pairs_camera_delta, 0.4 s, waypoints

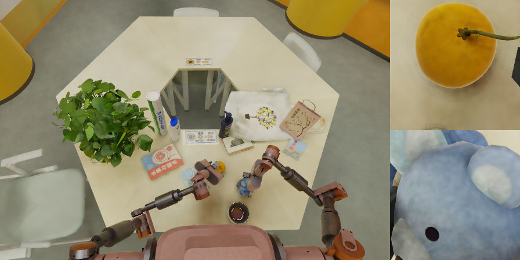R 301 280 1181, -1 46 89, 34 -83 43, 56. L 116 214 1214, 38 1 93, 73 62 -30, 78. Camera 1258, 1 -46 -89

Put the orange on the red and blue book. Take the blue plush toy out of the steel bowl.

R: position x=-3 y=-1 z=-3 rotation rx=-0.5 ry=-0.1 rz=+0.1 grip=-5 | L: position x=+6 y=+3 z=+14 rotation rx=-0.5 ry=-0.6 rz=+0.0 grip=+1
